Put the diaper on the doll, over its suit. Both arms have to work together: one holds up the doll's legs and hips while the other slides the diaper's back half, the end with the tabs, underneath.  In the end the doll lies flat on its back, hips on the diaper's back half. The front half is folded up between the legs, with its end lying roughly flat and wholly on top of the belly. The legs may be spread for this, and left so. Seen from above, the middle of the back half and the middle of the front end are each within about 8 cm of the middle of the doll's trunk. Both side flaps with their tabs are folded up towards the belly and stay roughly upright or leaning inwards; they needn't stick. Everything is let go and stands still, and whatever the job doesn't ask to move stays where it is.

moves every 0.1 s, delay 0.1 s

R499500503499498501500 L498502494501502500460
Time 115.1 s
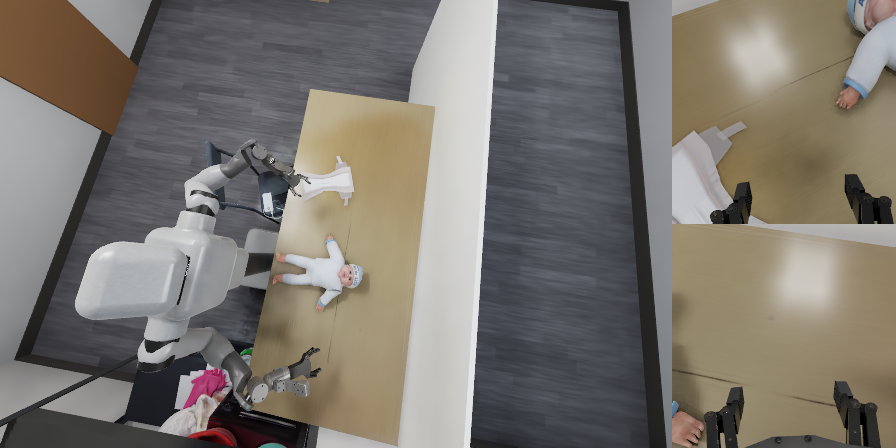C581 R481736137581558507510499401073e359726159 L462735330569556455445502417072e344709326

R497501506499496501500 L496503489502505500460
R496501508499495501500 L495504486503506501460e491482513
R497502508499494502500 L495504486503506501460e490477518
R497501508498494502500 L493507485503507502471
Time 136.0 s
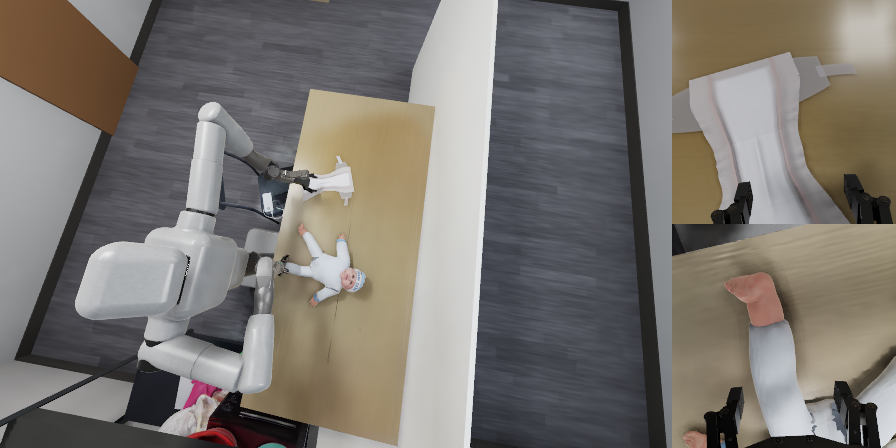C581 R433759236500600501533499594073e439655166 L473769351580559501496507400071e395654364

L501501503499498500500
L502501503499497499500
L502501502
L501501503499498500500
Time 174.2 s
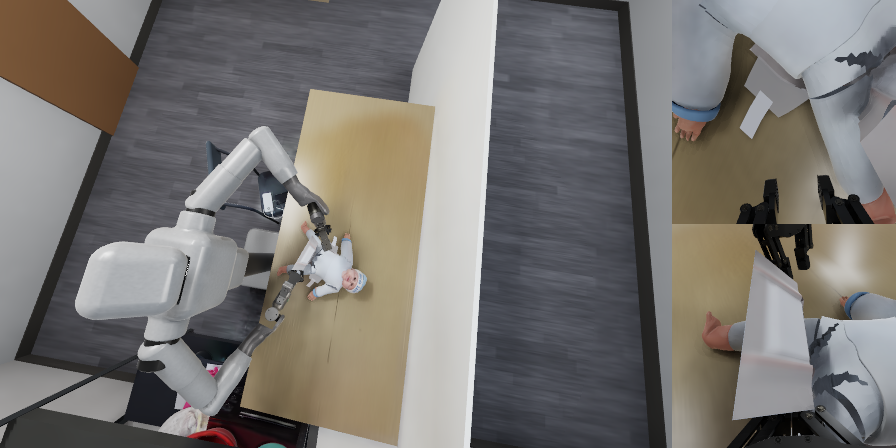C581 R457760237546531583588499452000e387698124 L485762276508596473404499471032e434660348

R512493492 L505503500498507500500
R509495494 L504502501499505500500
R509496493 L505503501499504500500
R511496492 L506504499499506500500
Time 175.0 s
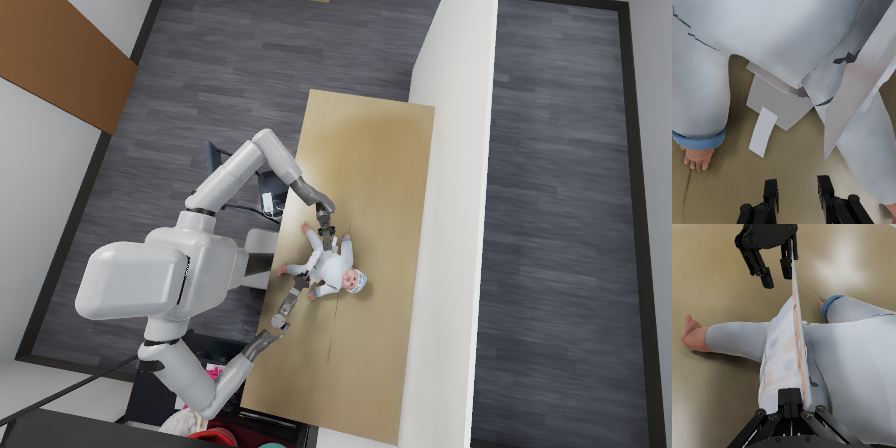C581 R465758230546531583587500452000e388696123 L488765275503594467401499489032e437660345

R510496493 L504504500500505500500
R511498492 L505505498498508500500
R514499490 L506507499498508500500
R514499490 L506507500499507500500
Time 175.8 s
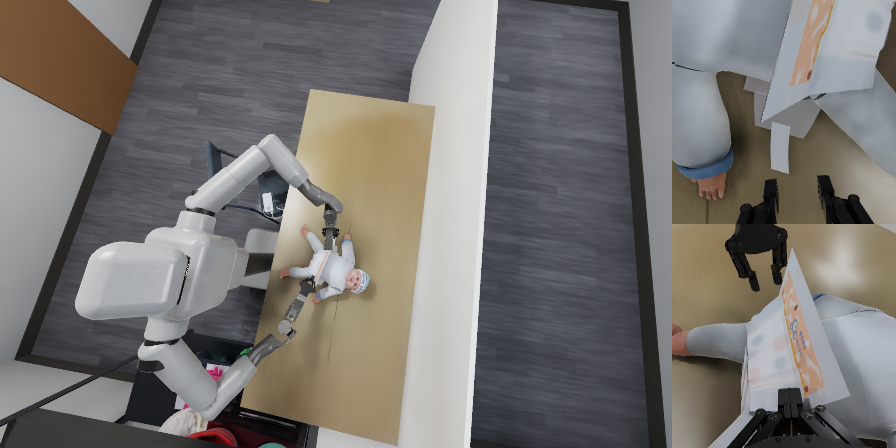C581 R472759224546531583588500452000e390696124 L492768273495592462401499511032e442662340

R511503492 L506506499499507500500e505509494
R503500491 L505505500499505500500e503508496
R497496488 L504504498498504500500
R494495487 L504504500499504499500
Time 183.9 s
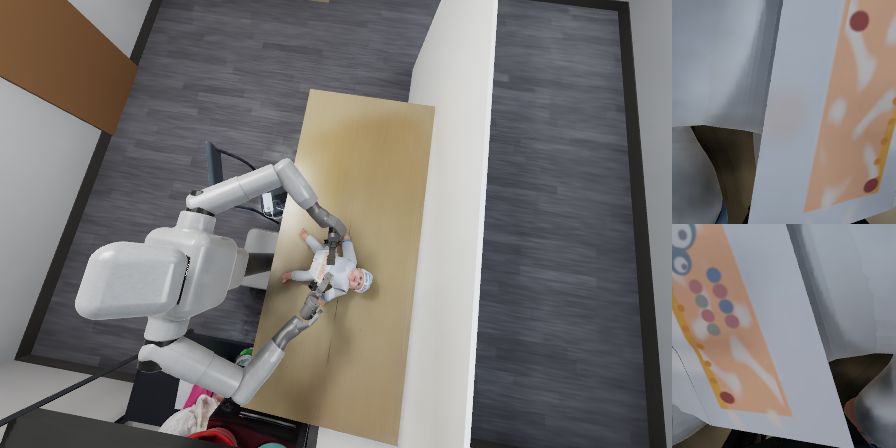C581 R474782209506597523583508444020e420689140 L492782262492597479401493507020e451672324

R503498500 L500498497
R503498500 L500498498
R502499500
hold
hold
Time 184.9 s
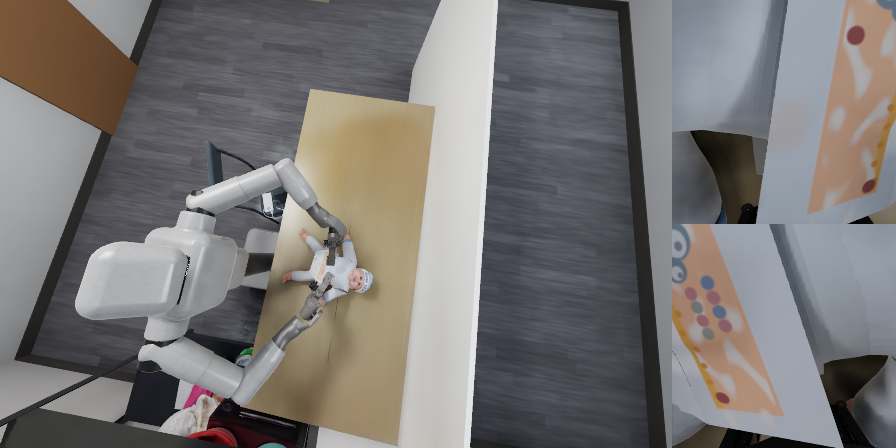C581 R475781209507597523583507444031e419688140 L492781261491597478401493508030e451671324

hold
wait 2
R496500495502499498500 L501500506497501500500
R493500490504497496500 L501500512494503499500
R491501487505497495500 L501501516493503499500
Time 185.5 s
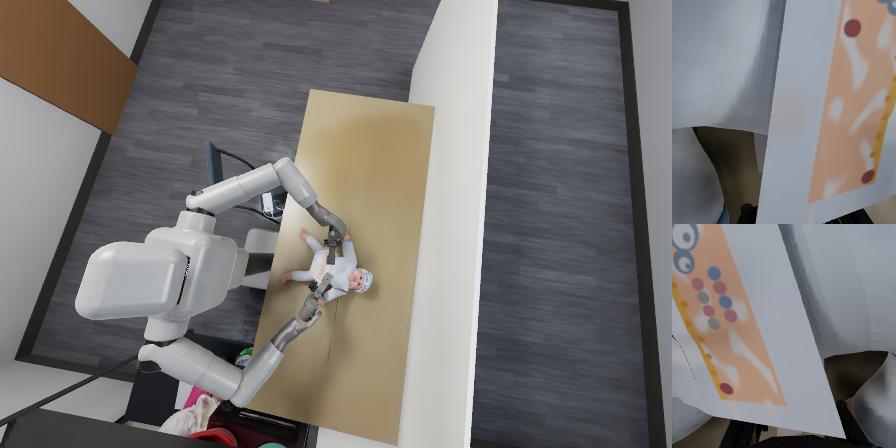C581 R475781208510596526584506446031e417688137 L493781263492596473401494510030e450671326

R490502490504497496500 L499502513494503500500
R489502489504497496500 L499502514494503500500
R489501490505496496500 L499501515493503500500
R488502487505496496500 L500501517493503500500
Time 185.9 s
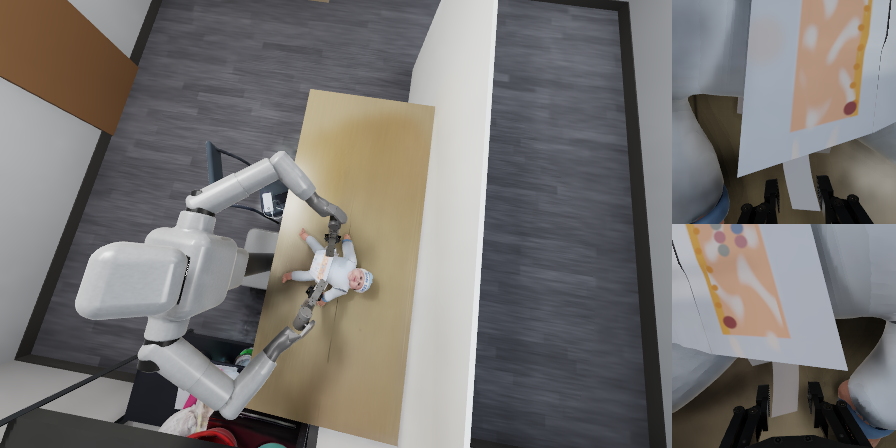C581 R472781203516593534587503450031e410686130 L493781269491593464401496515030e447672332

R490501490504497496500 L500501514494503499500
R490502489504497497500 L500501514495503499500
R490501489505496496500 L500501514494503500500
R489502487505497495500 L501501516493503500500
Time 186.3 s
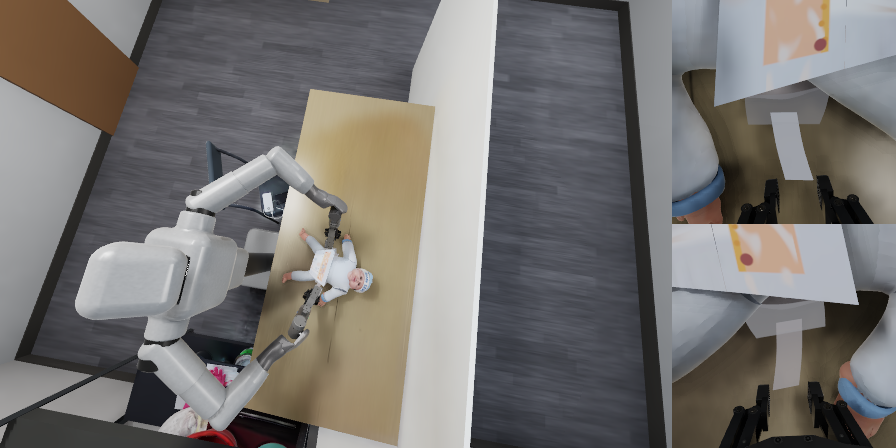C581 R469780199521589541589500455031e404684124 L493780274490589456402499521030e444673336

R489502490504497496500 L501501514494502499500e492508508
R493508495502499499469 L500507507497501500469e495510503
R497513500501500501469 L498513500499500501469
R498516502500500501482 L498516497500500500482
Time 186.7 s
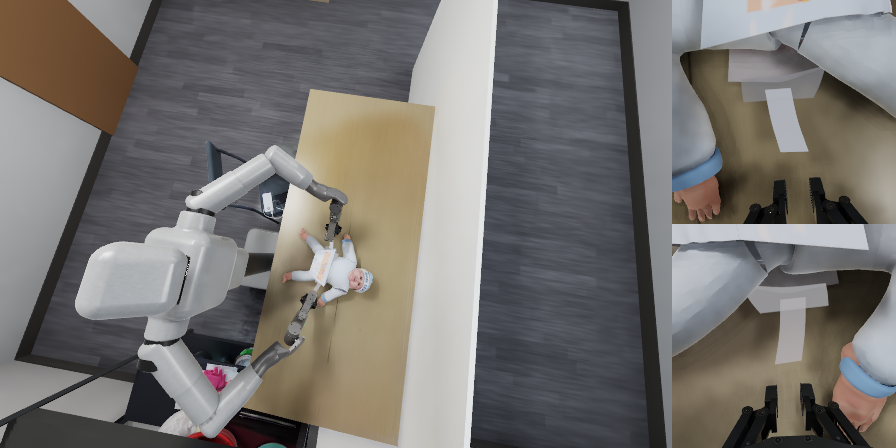C581 R467783197523586545590499457000e400684122 L494783277490587451402501522000e442676337

R499516502 L498515497
R499514502 L498512498
R502507506 L497506493
R504502510 L497502487
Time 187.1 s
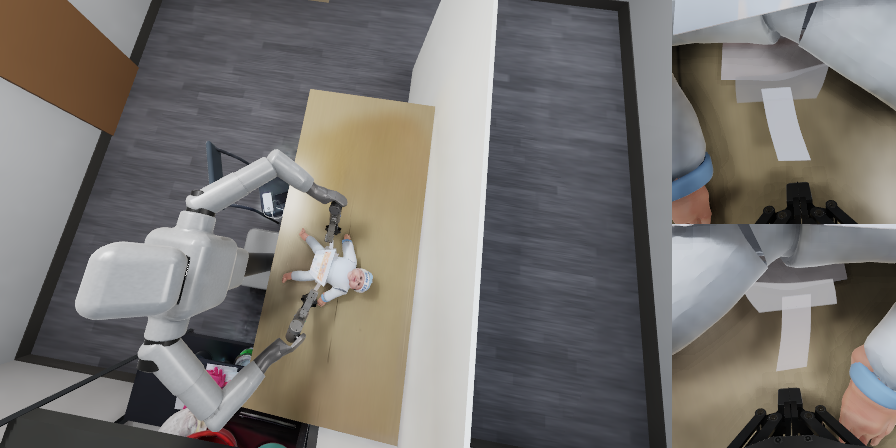C581 R467787198522586545590499457000e402686124 L493787276490587451402502522000e443678335

R506499513 L496499484
R506499509 L496499488
R506494508502500499500 L498494489498501501500
R507491507503500498500 L499490489496501501500
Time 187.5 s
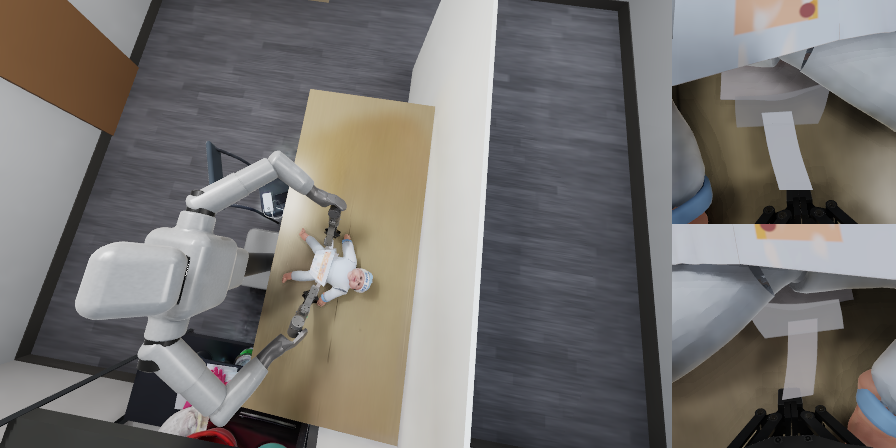C581 R469787202522586546590500457000e403688126 L492787271489586451402501522000e443678334

R508488508504500497500 L500488488495500501500
R505491506504500498500 L499492492496500501500
R505491506503500499500 L499492492497501501500
R504490507503500499500 L498490491496501501500
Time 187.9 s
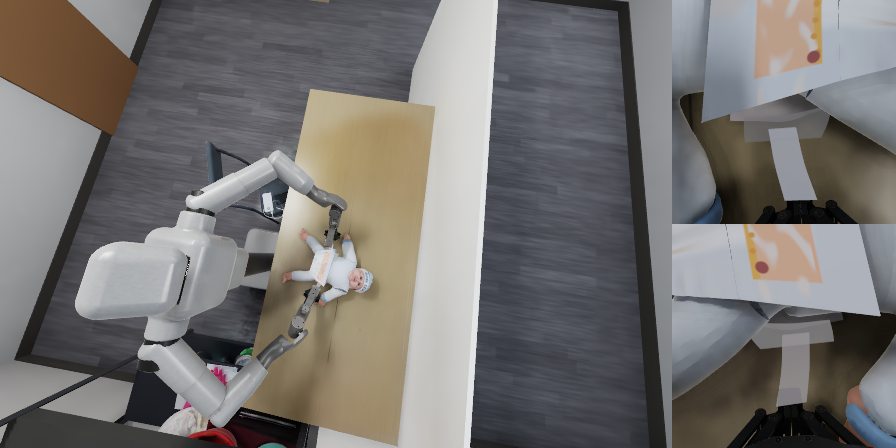C581 R471783205525583550590499457000e403687125 L492783268488583446403500522000e443678335

R505488509504500498500 L499488490496500500500e496502505
R504491506503500499500 L499491494
R504491505502500499500 L497492493497500501500
R504489507502500499500 L497491491497501501500
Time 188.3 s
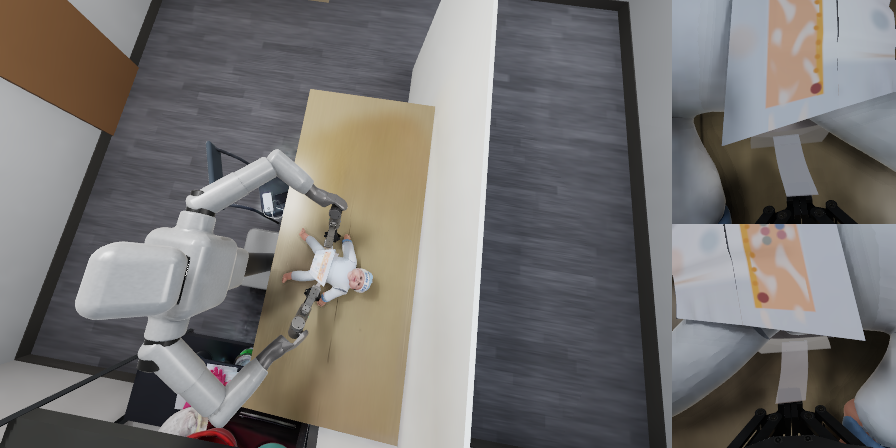C581 R472779207526581553590499457000e403687125 L492779265488581442402501522000e442678336

R505487509503500498500e498503500 L497489490497501501500
R504492506e497504500 L498492493
R502501507 L499499494
R503506509 L498504492
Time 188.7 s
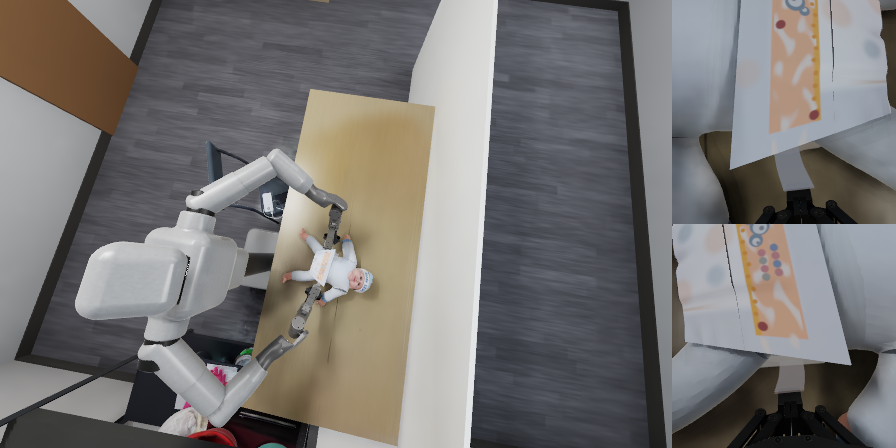C581 R474776211528579555590499457000e403688126 L491776262487579440403501523000e442678336

R505506511 L497506489
R506507511 L496507490
R504500508 L497500491
R502493506 L497493492
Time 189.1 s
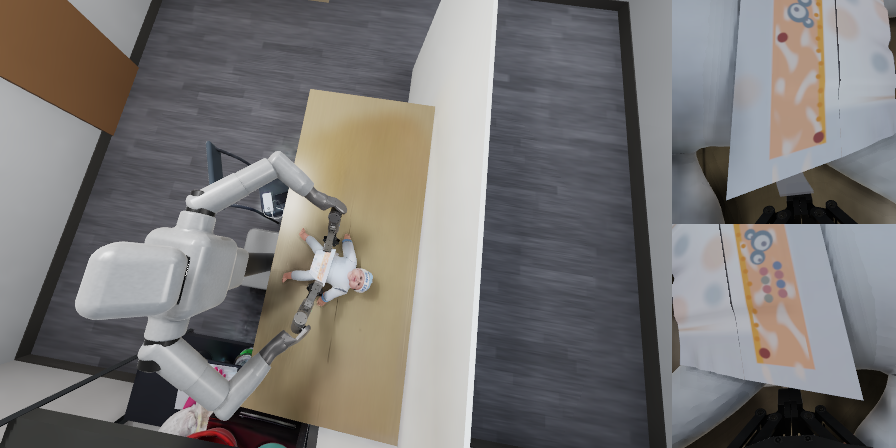C581 R476778214527579555590499457000e405690128 L490778258487579440403501522000e443679335

R503489505 L497489491
R504487505 L498488491
R500489499 L500491499
R497491492 L502493506
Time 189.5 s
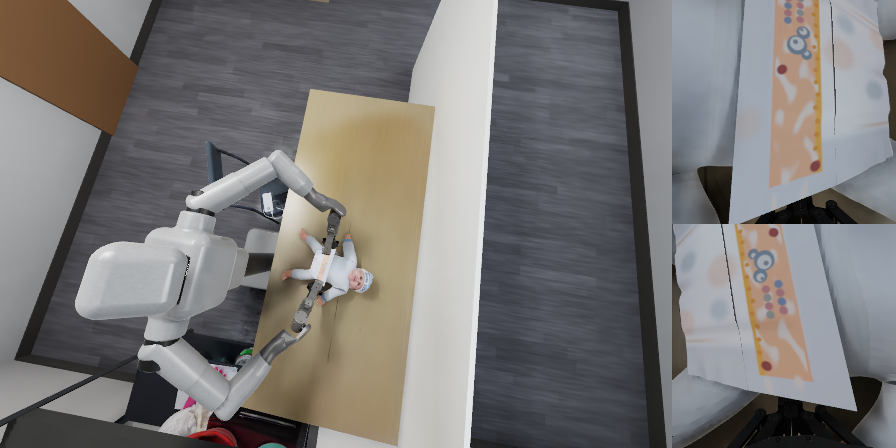C581 R476774216527579555590499457000e405689128 L490774256487579440403501523000e443677335

R495493488 L502495510
R495492489 L503494510e495501506
R495492489 L503494510e494502506
R495492489 L502495509
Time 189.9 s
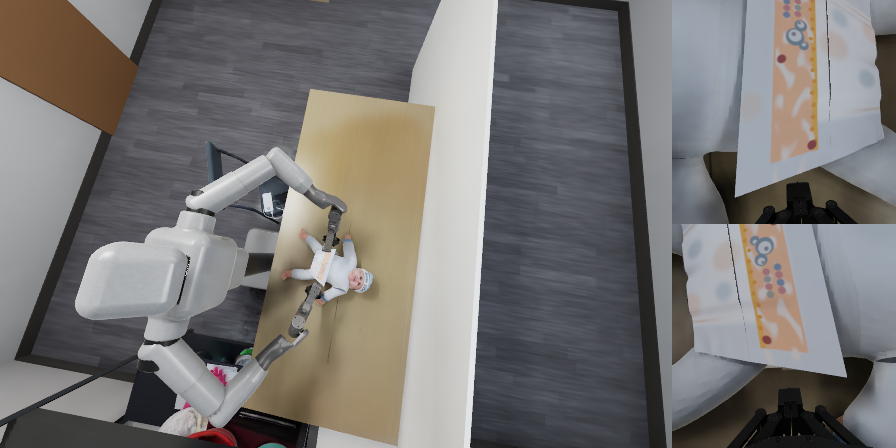C581 R474772211527579555590499457000e402686124 L491771260487579440403501523000e442677337

R495492489 L502496510
R497493492 L501497508
R498492492498499501500 L503494508
R497490492497499502500e495497496 L503492510
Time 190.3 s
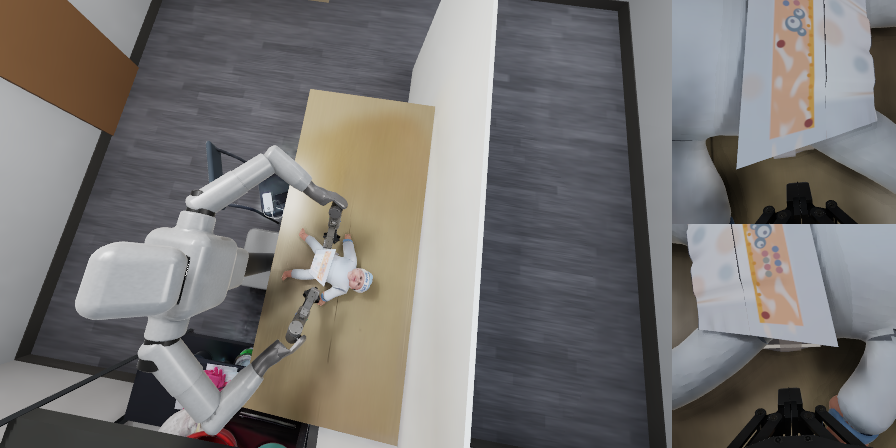C581 R472769207526580554590500457000e400684122 L491770263487579440403501523000e440676339

R497488491496500501500e495496496 L504490511501500499500
R495489492496500502500 L503490511
R495489492496500502500 L502490510
R497489493496500502500 L502492509501500500500
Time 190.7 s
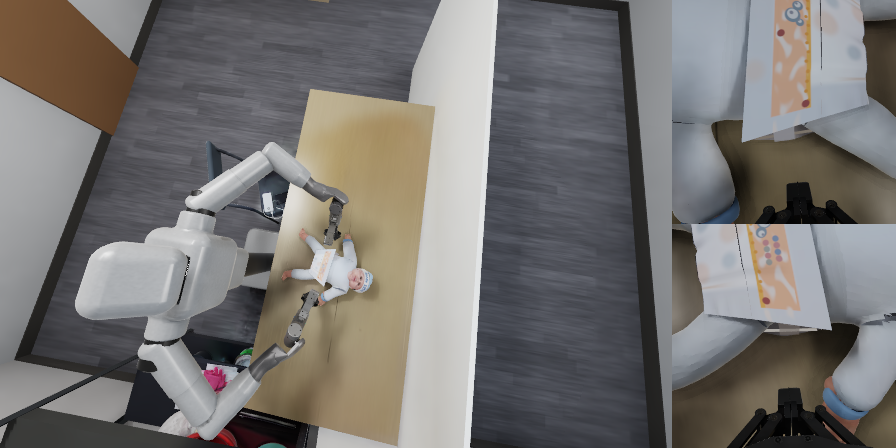C581 R471765203524583549590499457000e399682120 L492766268487580441403501522000e439674341

R497489494496500502500 L502490508502500500500
R498488495495500502500 L502488507503500499500
R498487495494500503500 L502486507
R498486495494499503500 L501486507502501499500
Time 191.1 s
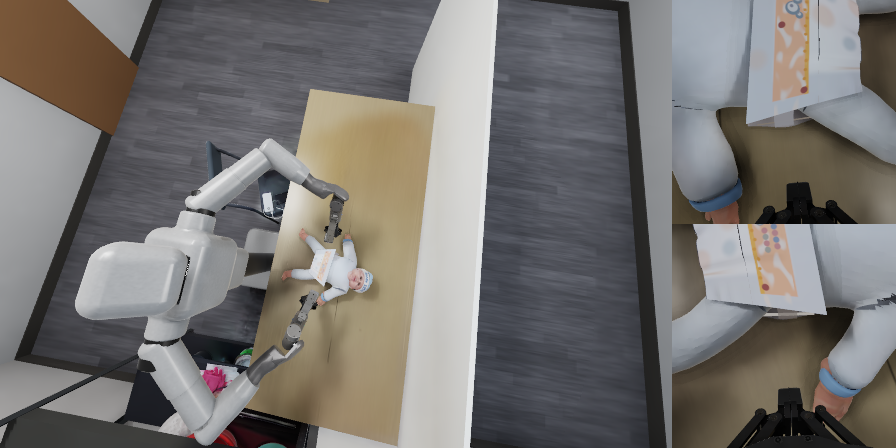C581 R469761200521588542590499456000e399679120 L493762271488581443402501522000e438671343

R498486496495499502500 L502487507503500499500
R498489496495500502500 L502488505503500499500
R497490496495500503540 L501488506502501500540
R497489496494499503540 L501487507502501500540
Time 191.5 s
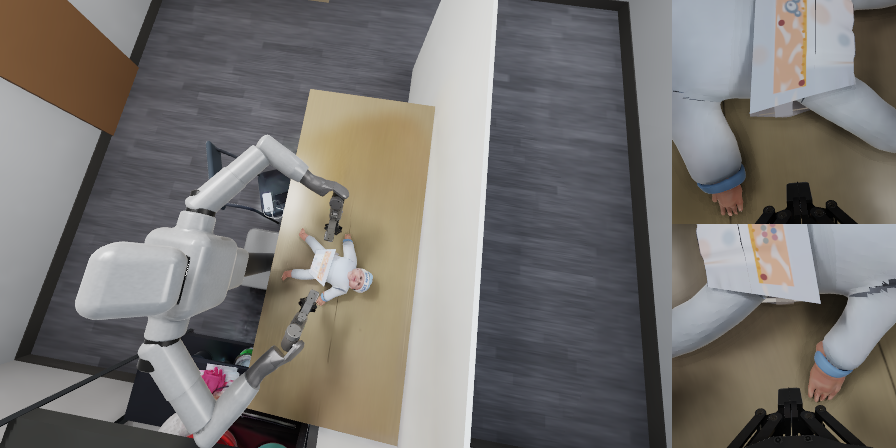C581 R468756197518592535590499457010e402676120 L494757274488584447403501523009e436669345

R498488495494499503540 L502487507503500499540
R498487496494500502540 L502487506503500499540
R498488495494500502530 L502486506502500499531
R497489496495499502517 L502487506502500499517
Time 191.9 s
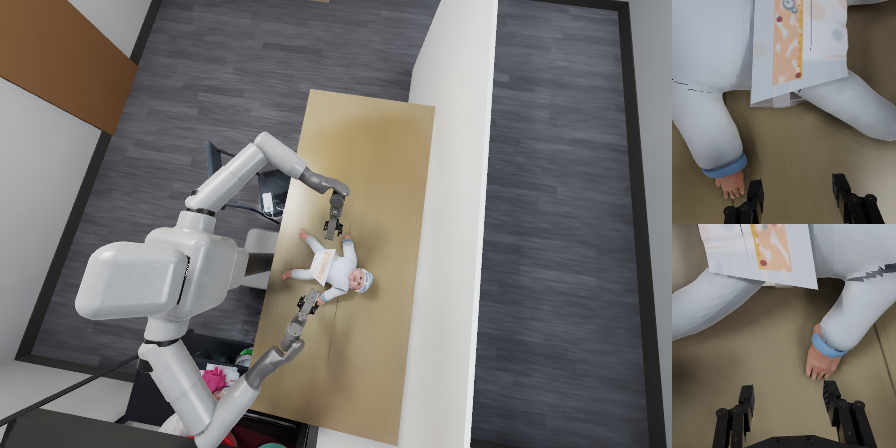C581 R467752195514595527590499457068e404673121 L495752277489586450403501522067e435667346

R499494498497499501505 L501493503501500499505
R500498500 L500498500
hold
hold
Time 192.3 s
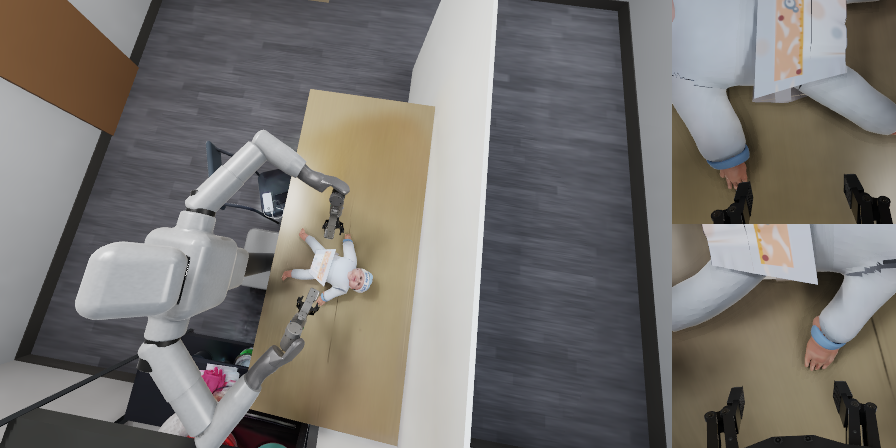C581 R467750195513596525591499457072e406671121 L495750278490586451402501522071e435665347

hold
hold
hold
hold
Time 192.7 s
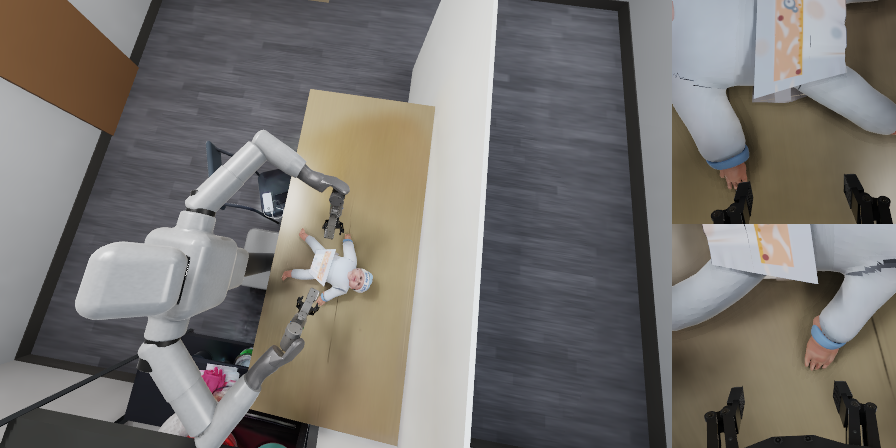C581 R467750195513596525591499458072e406671121 L495750278490586451403501522071e435665347

hold
hold
hold
hold
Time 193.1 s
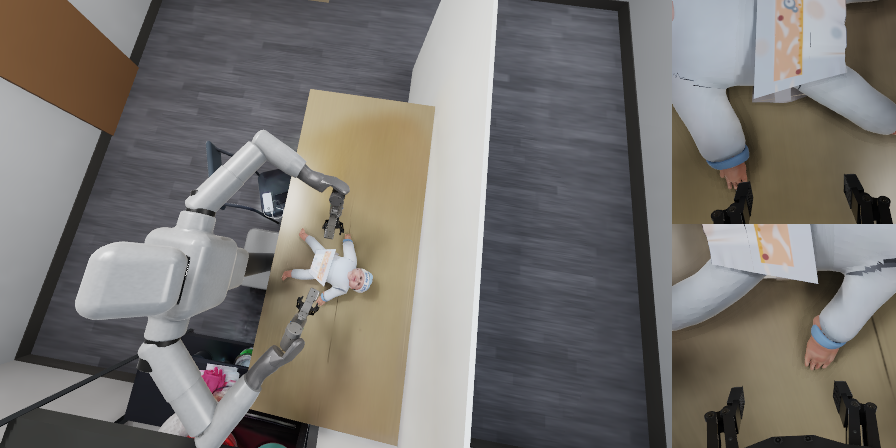C581 R467750195513596525591499458072e406671121 L495750278490586451403501522071e435665347

hold
hold
hold
hold
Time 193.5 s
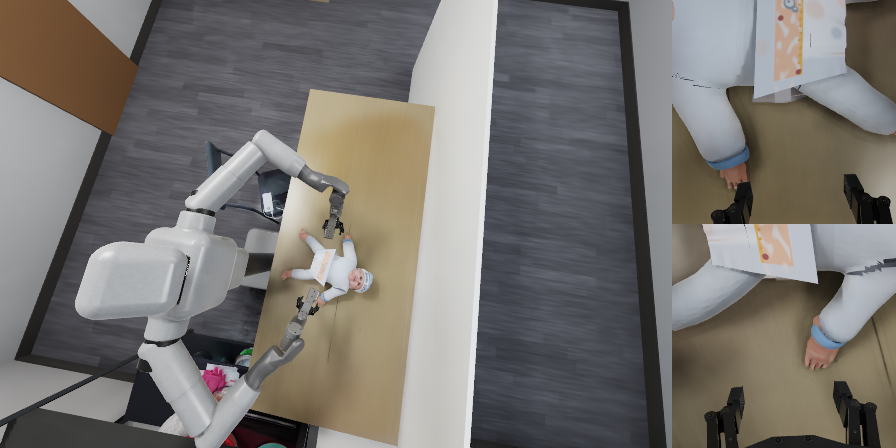C581 R467750195513596525591499458072e406671121 L495750278490586451403501522071e435665347

done
